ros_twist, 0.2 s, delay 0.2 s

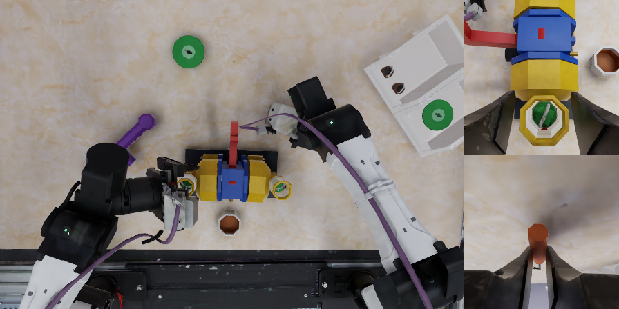R 352 -219 24, -6 -18 -98, 96 -27 -1, 16. L 272 80 140, 0 -87 -49, -100 0 -1, 61. Camera 401 23 783, -11 -3 -99, 0 -100 3

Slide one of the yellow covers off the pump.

right_twist: {linear: {x: -0.003, y: -0.002, z: 0.000}, angular: {x: 0.04, y: 0.01, z: 0.03}}
right_gripper: {position: 0.032}
left_twist: {linear: {x: -0.003, y: 0.003, z: -0.005}, angular: {x: 0.05, y: 0.05, z: 0.00}}
left_gripper: {position: 0.009}
